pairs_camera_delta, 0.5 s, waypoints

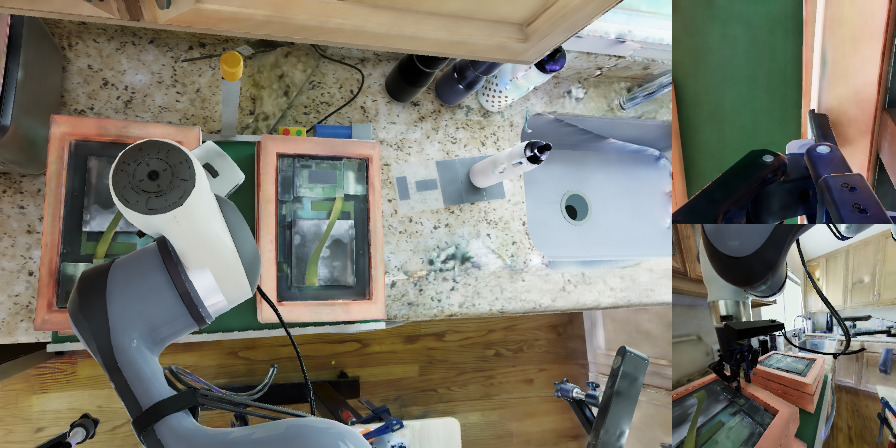R -235 0 713, -23 13 96, -97 -3 -23, 25. Camera 934, 24 -13 -96

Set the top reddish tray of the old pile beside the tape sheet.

position x=+12 y=-4 z=-52 rotation rx=-0.2 ry=-0.7 rz=-0.1 grip=-25
